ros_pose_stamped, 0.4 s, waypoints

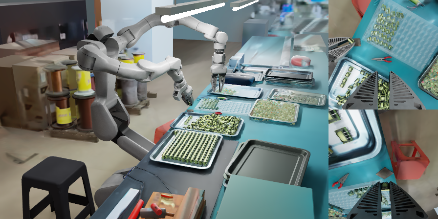R 382 422 52, 15 57 -81, -97 26 0, 23. L 566 409 170, 0 0 -100, 87 49 0, 30. Camera 945 -1674 800, -31 88 -34, 94 34 0
right_pose: {position: {x: 0.3824, y: 0.4224, z: 0.0521}, orientation: {x: -0.578, y: 0.755, z: 0.187, w: 0.244}}
right_gripper: {position: 0.0232}
left_pose: {position: {x: 0.5659, y: 0.4091, z: 0.1699}, orientation: {x: 0.506, y: 0.863, z: 0.001, w: 0.001}}
left_gripper: {position: 0.0305}

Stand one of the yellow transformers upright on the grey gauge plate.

right_pose: {position: {x: 0.3815, y: 0.4227, z: 0.0422}, orientation: {x: -0.578, y: 0.755, z: 0.189, w: 0.245}}
right_gripper: {position: 0.0124}
left_pose: {position: {x: 0.5660, y: 0.4093, z: 0.1700}, orientation: {x: 0.506, y: 0.863, z: 0.001, w: 0.001}}
left_gripper: {position: 0.0306}
